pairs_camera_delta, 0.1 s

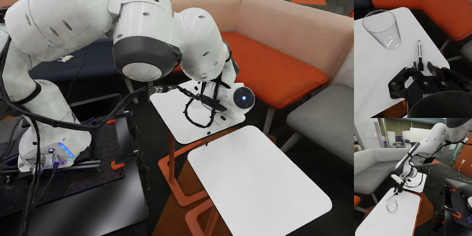R 219 -16 977, 3 13 99, 100 -4 -3, 43. Camera 703, -5 -71 -70

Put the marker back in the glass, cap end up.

position x=+0 y=+1 z=+0 rotation rx=-0.4 ry=-0.3 rz=-0.1 grip=-1
